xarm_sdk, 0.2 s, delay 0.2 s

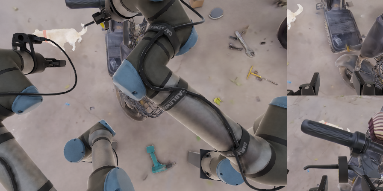R 479 187 1090, 42 58 -70, 72 -68 -14, 55. L 373 440 926, 50 2 -86, 2 -100 -1, 55. Camera 89 -11 1489, 29 9 -95, 12 -99 -6
right.set_servo_cartesian([479.0, 187.0, 1089.8, -168.7, -44.3, 38.3])
right.set_gripper_position(532)
left.set_servo_cartesian([372.8, 439.9, 925.6, -179.6, -30.2, 1.1])
left.set_gripper_position(535)

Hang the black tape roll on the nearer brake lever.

right.set_servo_cartesian([482.8, 194.9, 1076.4, -168.7, -44.3, 38.4])
right.set_gripper_position(270)
left.set_gripper_position(148)
